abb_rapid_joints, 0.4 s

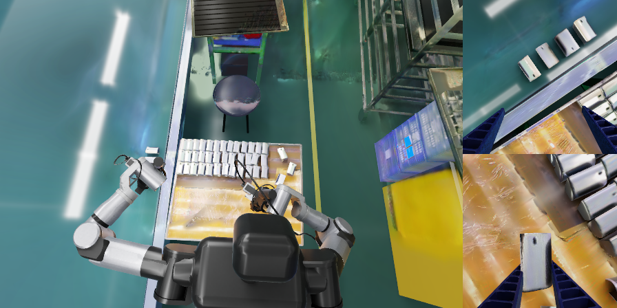R joints -33 -35 41 -128 -41 92 -81, 292 -44 83, 21 35 -91, 85 -52 0, 35. L joints -25 88 -20 -116 66 87 -4, 350 438 180, 20 31 -93, 83 -55 0, 103. Camera 68 48 1319, 34 2 -94, 4 -100 -1
T_ROB_R: MoveAbsJ [-33.4,-34.9,41.2,-127.8,-41.0,92.4,-80.7], vmax, fine, tool0;
T_ROB_R: g_MoveTo 34.6;
T_ROB_L: MoveAbsJ [-24.8,88.3,-19.6,-116.2,66.5,86.7,-3.9], vmax, fine, tool0;
T_ROB_L: g_MoveTo 103.4;

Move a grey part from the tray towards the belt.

T_ROB_R: MoveAbsJ [-37.6,-31.9,46.2,-126.2,-38.6,92.8,-74.3], vmax, fine, tool0;
T_ROB_R: g_MoveTo 24.0;
T_ROB_L: MoveAbsJ [-24.8,88.4,-19.6,-116.2,66.5,86.7,-4.0], vmax, fine, tool0;
